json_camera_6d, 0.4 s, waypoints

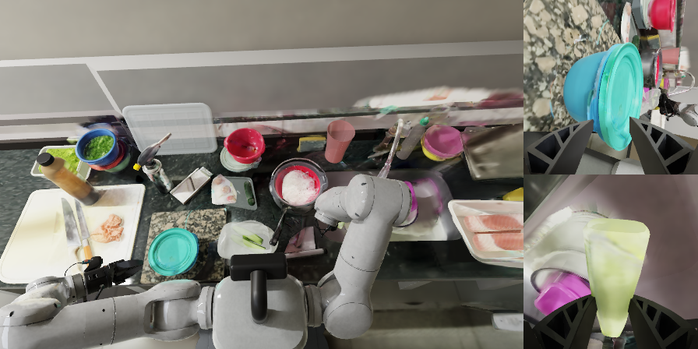R 342 150 1140, 45 18 88, -78 -40 48, 26. L -422 314 964, 76 -16 63, 39 -67 -64, 44. Camera 1136, 0 -52 -85
{"right": {"position": [0.342, 0.150, 1.140], "rotation": [-0.433, 0.901, 0.039, -0.783, -0.397, 0.478], "gripper": 0.026}, "left": {"position": [-0.422, 0.314, 0.964], "rotation": [-0.519, -0.728, 0.448, 0.387, -0.667, -0.637], "gripper": 0.044}}

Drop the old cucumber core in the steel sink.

{"right": {"position": [0.342, 0.150, 1.141], "rotation": [-0.429, 0.903, 0.039, -0.787, -0.394, 0.475], "gripper": 0.064}, "left": {"position": [-0.422, 0.314, 0.964], "rotation": [-0.519, -0.728, 0.448, 0.388, -0.667, -0.636], "gripper": 0.045}}
